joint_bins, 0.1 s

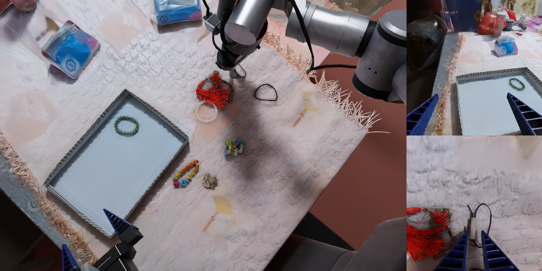R joints -57 -46 43 -56 -63 75 -68, 472 -329 35, 13 -2 -99, -11 -99 0, 20. L joints 13 10 -1 -133 18 39 94, 434 212 196, 95 -16 -29, -15 -99 5, 103. Camera 284 27 861, 14 -17 -97, -76 -65 0

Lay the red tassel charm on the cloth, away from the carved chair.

127 124 129 118 128 131 114 52 128 128 128 128 128 128 128 255
